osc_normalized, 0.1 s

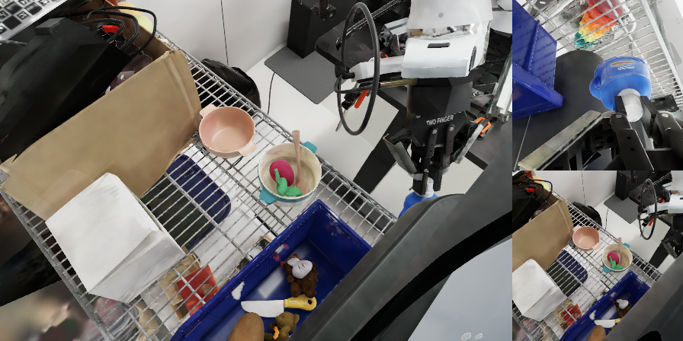R 573 146 183, 29 53 -80, -89 46 -2, 20. Camera 893 129 611, -30 -34 -89, -76 65 0

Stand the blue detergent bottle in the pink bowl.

[0.000, 0.000, 0.000, 0.000, 0.000, 0.000, 1.00]
